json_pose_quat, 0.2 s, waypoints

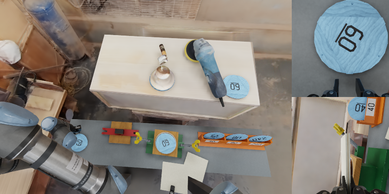R 91 -36 839, 98 -19 -10, -13 -16 -98, 7. L 368 619 693, 0 -1 -100, -38 93 0, 30. Camera 252 84 1770, 35 5 -94, 6 -100 -3
{"right": {"position": [0.091, -0.036, 0.839], "rotation": [0.377, -0.523, 0.527, -0.554], "gripper": 0.007}, "left": {"position": [0.368, 0.619, 0.693], "rotation": [0.003, 0.191, -0.981, 0.002], "gripper": 0.030}}

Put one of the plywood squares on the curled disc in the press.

{"right": {"position": [0.173, -0.002, 0.825], "rotation": [0.414, -0.493, 0.549, -0.533], "gripper": 0.000}, "left": {"rotation": [0.002, 0.191, -0.982, 0.003], "gripper": 0.029}}
